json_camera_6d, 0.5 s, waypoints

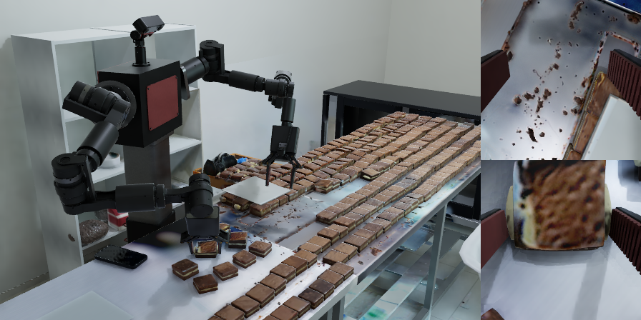R -109 288 1636, 0 64 77, 100 0 0, 79. L 138 95 1839, -13 98 -12, -96 -10 26, 79. Camera 846, 0 -94 -34
{"right": {"position": [-0.109, 0.288, 1.636], "rotation": [0.004, -0.769, 0.639, 1.000, 0.005, 0.000], "gripper": 0.079}, "left": {"position": [0.138, 0.095, 1.839], "rotation": [-0.249, -0.146, -0.957, -0.960, -0.095, 0.264], "gripper": 0.079}}

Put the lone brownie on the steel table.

{"right": {"position": [-0.108, 0.272, 1.631], "rotation": [0.010, -0.773, 0.634, 1.000, 0.005, -0.009], "gripper": 0.080}, "left": {"position": [0.138, 0.095, 1.839], "rotation": [-0.244, -0.148, -0.958, -0.962, -0.089, 0.258], "gripper": 0.080}}
